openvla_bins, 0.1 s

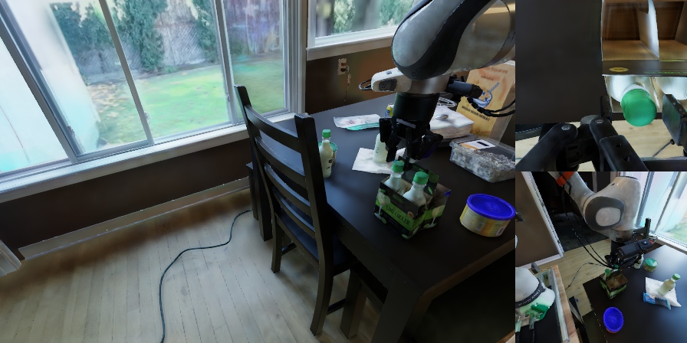R 333 -23 586, 8 83 55, 38 48 -79, 44. Camera 494, -8 -84 -54

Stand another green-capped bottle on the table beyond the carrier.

128 130 128 128 128 128 126
